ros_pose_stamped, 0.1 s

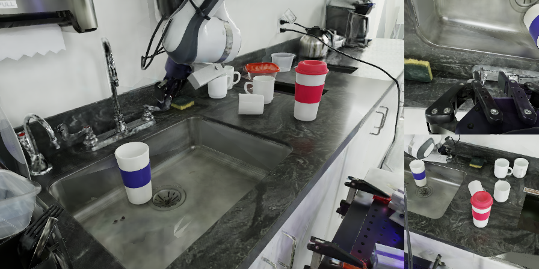R 711 70 93, 49 6 -87, -15 99 -1, 35. Camera 113 582 384, 59 -66 -46, -76 -65 -4
pose: {position: {x: 0.7109, y: 0.0702, z: 0.0927}, orientation: {x: -0.072, y: 0.964, z: 0.014, w: 0.255}}
gripper: {position: 0.0345}

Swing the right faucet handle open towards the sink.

pose: {position: {x: 0.7114, y: 0.0751, z: 0.0939}, orientation: {x: -0.048, y: 0.965, z: 0.014, w: 0.257}}
gripper: {position: 0.0342}
